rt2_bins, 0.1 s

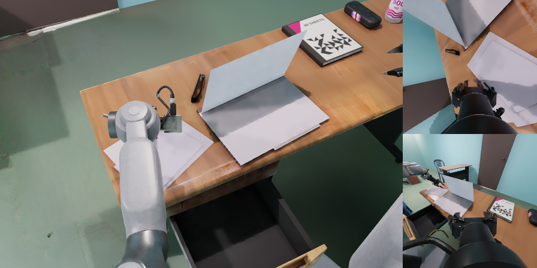R 303 -456 195, 76 29 -58, 37 -93 3, 88. L 696 41 20, 47 -44 -77, -57 52 -64, 31. Camera 104 418 846, 44 -43 -79, -69 -72 0

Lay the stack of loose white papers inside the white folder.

0 128 128 128 128 128 128 0 128 128 127 128 128 128 169
